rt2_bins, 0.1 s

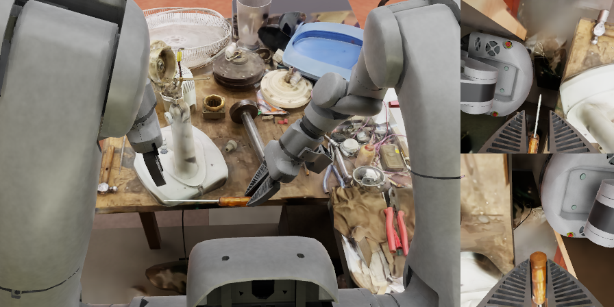R 412 -49 75, -11 48 -87, -99 -9 8, 20. L 385 156 213, -3 -13 -99, 97 23 -6, 29. Camera -121 36 868, 65 -4 -76, -4 -100 1

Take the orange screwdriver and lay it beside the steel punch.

0 128 132 128 130 128 130 255 128 128 128 128 128 128 191
